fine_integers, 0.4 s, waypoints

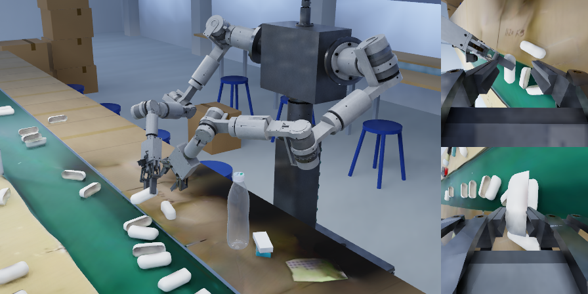R 556 -135 103, 35 54 -77, 16 -84 -52, 29. L 524 -42 176, 0 -71 -71, -22 69 -69, 55. Camera 1328 1478 926, -53 -78 -34, -83 56 0
55561,-13516,10349,-25193,-744,-5185,2894,52427,-4167,17557,3162,-28106,11680,5469

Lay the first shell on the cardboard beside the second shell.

51954,-10900,12062,-21573,-3816,-5267,2399,52575,-4083,17436,3222,-28081,11686,5594
